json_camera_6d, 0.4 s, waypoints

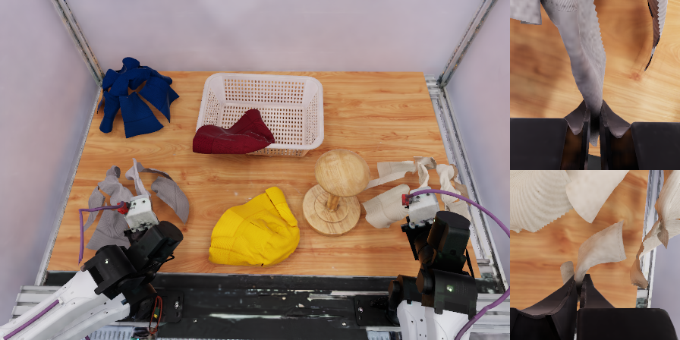R 395 149 872, 22 -35 91, 90 -29 -33, 6. L -241 167 929, -13 -35 93, 97 -24 5, 7. Camera 951, -2 -51 -86
{"right": {"position": [0.395, 0.149, 0.872], "rotation": [-0.382, -0.889, -0.251, 0.897, -0.292, -0.332], "gripper": 0.006}, "left": {"position": [-0.241, 0.167, 0.929], "rotation": [-0.206, -0.907, -0.366, 0.970, -0.239, 0.046], "gripper": 0.007}}

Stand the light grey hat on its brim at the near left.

{"right": {"position": [0.397, 0.158, 0.895], "rotation": [-0.355, -0.894, -0.273, 0.900, -0.247, -0.360], "gripper": 0.000}, "left": {"position": [-0.242, 0.173, 0.943], "rotation": [-0.211, -0.898, -0.385, 0.964, -0.256, 0.069], "gripper": 0.000}}
